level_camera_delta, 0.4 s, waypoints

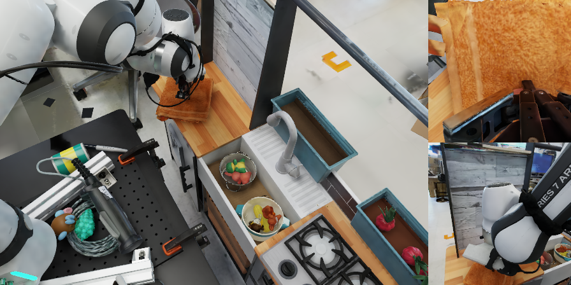R -94 947 762, 1 100 -1, 19 0 98, 0. Camera 1080, 0 85 52, 100 0 0

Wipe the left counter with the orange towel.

R541505398501497502501
